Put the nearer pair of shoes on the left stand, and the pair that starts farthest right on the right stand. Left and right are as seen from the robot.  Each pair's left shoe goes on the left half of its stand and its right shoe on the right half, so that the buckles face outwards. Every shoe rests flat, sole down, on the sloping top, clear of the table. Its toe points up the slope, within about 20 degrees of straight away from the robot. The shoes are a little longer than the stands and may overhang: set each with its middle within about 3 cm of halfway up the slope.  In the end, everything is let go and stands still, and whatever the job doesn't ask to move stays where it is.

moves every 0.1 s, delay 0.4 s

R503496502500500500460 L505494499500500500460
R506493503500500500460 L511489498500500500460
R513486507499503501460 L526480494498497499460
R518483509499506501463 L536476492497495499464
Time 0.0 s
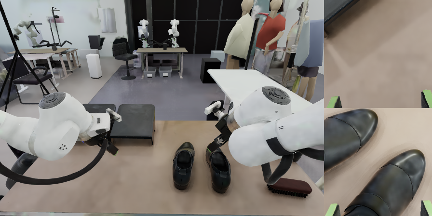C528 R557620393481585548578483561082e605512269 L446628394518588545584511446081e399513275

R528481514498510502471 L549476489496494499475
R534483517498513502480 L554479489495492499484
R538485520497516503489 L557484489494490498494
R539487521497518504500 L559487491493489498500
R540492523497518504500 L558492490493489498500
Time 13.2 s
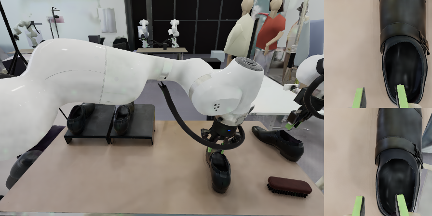C528 R645613413484597520592507539033e611515293 L552613375496597524600506492033e443536314

L499502501
L499502501
hold
hold
hold
hold
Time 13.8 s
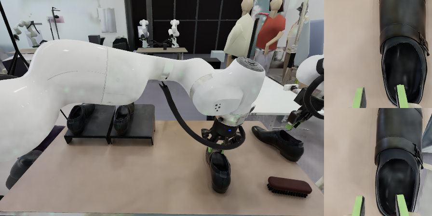C528 R645613413484597520592507539033e611515294 L551613375495597525600507493033e443537314

R499509499 L501509501
R497517499 L501517502
R496534501500501499500 L501534504
R495544504501502499500 L500543506
R495543505 L499541506
R496534506 L499532506
R498520505 L498518504
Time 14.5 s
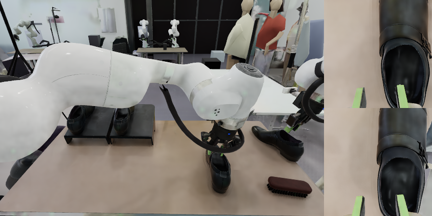C528 R644616412484597519592508539033e611515294 L551616376495597525599507493033e444538314

R499515504 L499514503
R500509503500500500467 L500508501500501500467
R500504502500500500467 L500504501500501500467
R501501502500500500470 L500500500500500500470
R500501501500500500479 L500499500500500500481
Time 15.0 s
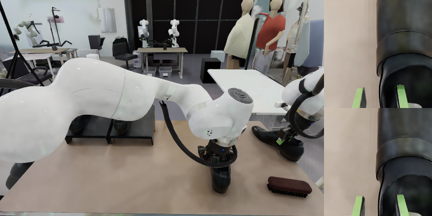C528 R641635413485597520593507537033e611518302 L551635379495597525599507493033e446542318

R500501501500500500487 L500499500500500500491
R500501501500500500494 L499500501500500500493
R500501501500500500494 L498500501500500500493
R500501501500500500494 L499500501500500500493
hold
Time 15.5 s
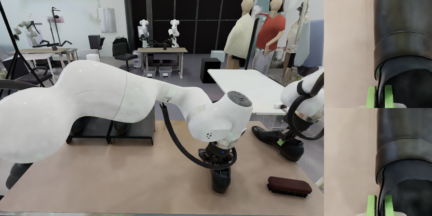C528 R641636413484597520593507537007e611518304 L551637379495597525599507492007e446543318

R500491501 L498492501
R499482501 L498483501
R485465501 L489466502
R471454500501501500494 L481456502
R452456501502502500494 L464454506501500500493
R444465501502504499494 L455459509502500500493
R439476501502505499494 L449466510502499499493
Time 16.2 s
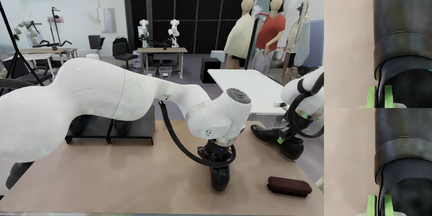C528 R641634414484597520593508537006e611518303 L550635380495597525599507492007e446542318

R438478503504505499494 L448469511503499498493
R438482503504505500494 L446474511503500499493
R438485503504506500494 L445476511504500499493
R436488504504506500494 L446478512504500499493
R437490504505506500494 L444479513504499499493
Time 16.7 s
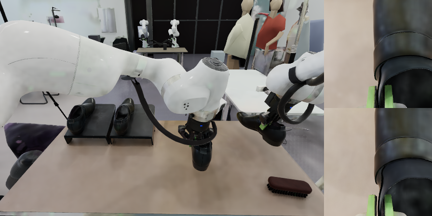C528 R613614416485596524594507532006e607514289 L529612385494596528600508494007e430526308

R437492503505506500494 L444482513504499499493
R437493504505507500494 L444482513504500499493
R436496506505507500494 L444484513504500499493
R435497507505506499494 L443484513504499499493
R436498507505506499494 L444485514505500499493
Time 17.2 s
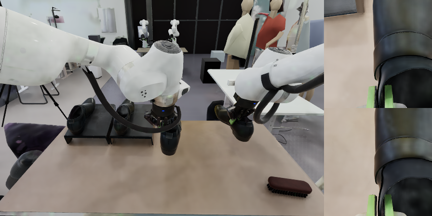C528 R582609417486594530597507524006e603513285 L501601392494594534600508497007e416517293

R436497507505506500494 L444486513505500499493
R436497508505506500494 L443487514504500498493
R436498508505506500494 L443489516504500499493
R435497508504506500494 L443492518504500499493
R435496507504505500494 L444495519504500500493
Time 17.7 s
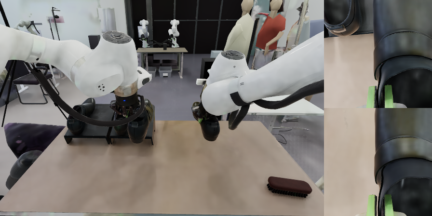C528 R543608419489591539599506513006e596515292 L467593400493591541600508500007e405514277

R436494508504504499494 L445502522503500500493
R435494508504504499494 L447508525503500499493
R435493508502503499494 L454519528
R436492509 L459526531
R444492509 L471529529
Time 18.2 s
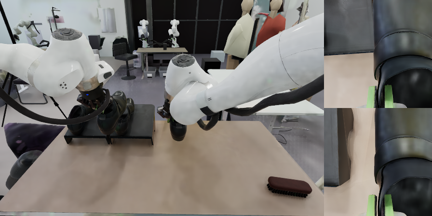C528 R508609421491589546600507505006e586521305 L436590409493588547600507502007e399514270

R452492508 L479526526
R468493506 L490517518
R479493505 L493510513
R494494504 L499502507
R500494504 L502498503
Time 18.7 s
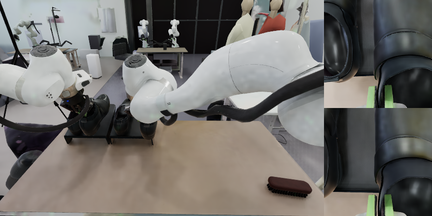C528 R475608423493588547600506503006e571533316 L413602422494588548600506502007e398513280

R503495503 L503497502
R502494502 L503497501
R502495501 L503497501
R502495501 L503497501
R502496501 L502498501
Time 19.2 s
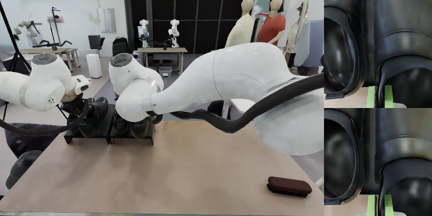C528 R467608424494588547600506503006e564539319 L409607426494588548600506502007e399514286

R501498500
hold
hold
hold
R501499509 L500499509
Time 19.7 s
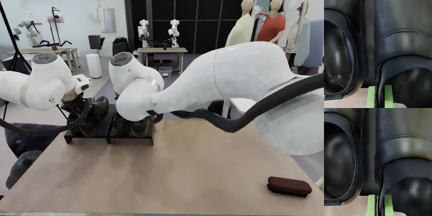C528 R467607424494588548600506502006e564539320 L410606426494587548600506502007e399514286

R501499518 L500499518
R500506534 L501506534
R499514541 L501514542
R498520533 L501520534
R498520519 L501520521
R497513505 L500514506
R498509503 L499510504
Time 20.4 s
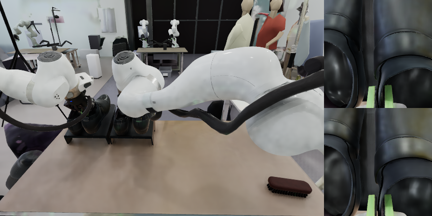C528 R468608433494587548600506502006e563543323 L410607435494587548600506502007e400515292

R499505503 L499506502
R499502502 L500503501
hold
hold
hold
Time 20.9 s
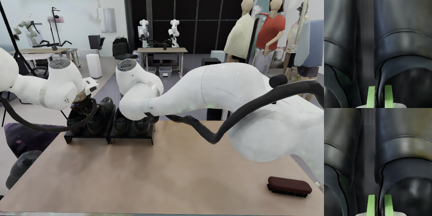C528 R468616440494587548600505502006e560552328 L411615443495587548600506501007e402518304

hold
hold
hold
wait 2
R500500500500500500518 L499499500500500500517
R500499500500500500518 L500499500500500500517
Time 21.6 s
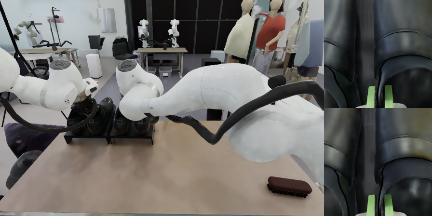C528 R468616441494587548600506502006e560552328 L411615443494587548600506501007e402518304

R500492497500500500517 L500492497500500500516
R501488493500500500509 L500488493499500501507
R502473485 L500473486
R503463480 L501463480
R503458468499500500540 L501458469499500500540
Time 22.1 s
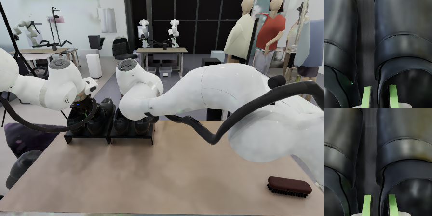C528 R468615441494587549600506503019e560552328 L411614443494587549600506502020e402518303

R502461461499500500540 L500461461499500500540
R502471460499501499540 L499471461499500500540
R501478465499501499540 L499478466500500500540
R500489476499500500538 L500488478500500500536
R502493484500500500530 L500493484500500500527
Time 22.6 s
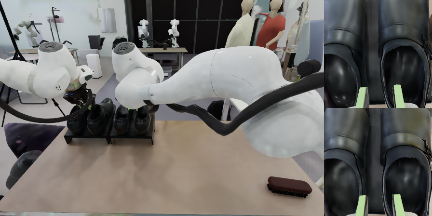C528 R468598432493587549600507503030e563543322 L411597433494587549600506502031e400515290

R503498493500501500522 L499498492499500500517
R501500497500500500513 L500500497499500500508
R500502500500500500505
hold
hold
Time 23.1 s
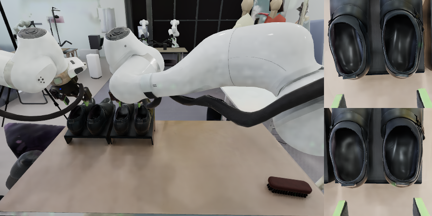C528 R468588418493587548600506503072e567533314 L411588420494587549600506502078e397513273

hold
hold
hold
hold
hold
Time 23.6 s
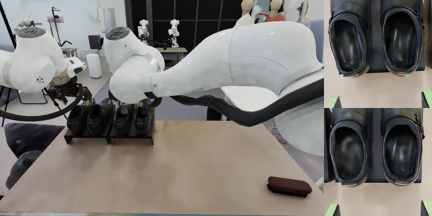C528 R468589418493587548600506503082e567533313 L410588420494587549600506502082e397514273

hold
hold
hold
hold
hold
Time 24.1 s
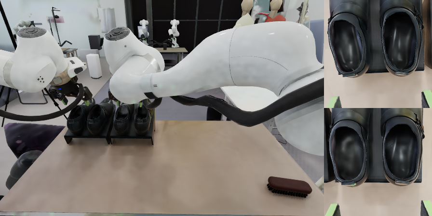C528 R468589418493587548600506503082e567533313 L411588420494587548600506502082e397513273

hold
hold
hold
hold
hold
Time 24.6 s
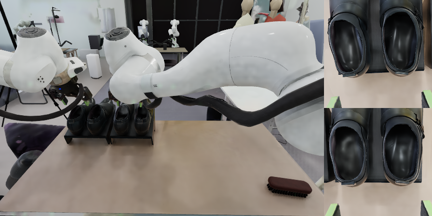C528 R468589418493587548600506503082e567533313 L411588420494587548600506502082e397513273

done
